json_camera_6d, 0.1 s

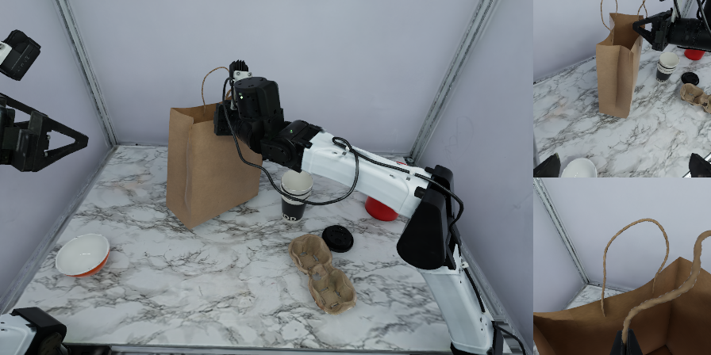R -95 -159 670, -47 -47 75, 87 -9 49, 3. L -293 -66 411, 41 -6 91, 85 37 -37, 94. Camera 682, 4 -75 -66
{"right": {"position": [-0.095, -0.159, 0.670], "rotation": [0.161, -0.875, -0.456, 0.868, -0.094, 0.487], "gripper": 0.003}, "left": {"position": [-0.293, -0.066, 0.411], "rotation": [0.320, -0.926, -0.202, 0.852, 0.374, -0.366], "gripper": 0.094}}

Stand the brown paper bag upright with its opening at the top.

{"right": {"position": [-0.117, -0.139, 0.633], "rotation": [0.145, -0.864, -0.481, 0.836, -0.153, 0.527], "gripper": 0.000}, "left": {"position": [-0.293, -0.066, 0.411], "rotation": [0.320, -0.926, -0.202, 0.852, 0.374, -0.366], "gripper": 0.094}}
